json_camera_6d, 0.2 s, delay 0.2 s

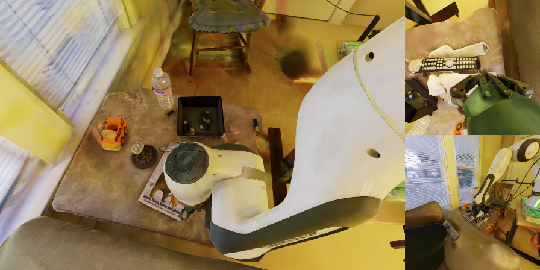R -18 198 625, 1 46 89, -48 78 -39, 9. Camera 721, 0 -45 -89
{"arm": {"position": [-0.018, 0.198, 0.625], "rotation": [0.877, 0.423, -0.229, -0.481, 0.783, -0.395], "gripper": 0.009}}

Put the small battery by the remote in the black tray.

{"arm": {"position": [-0.023, 0.067, 0.684], "rotation": [0.841, 0.484, -0.244, -0.542, 0.751, -0.378], "gripper": 0.000}}
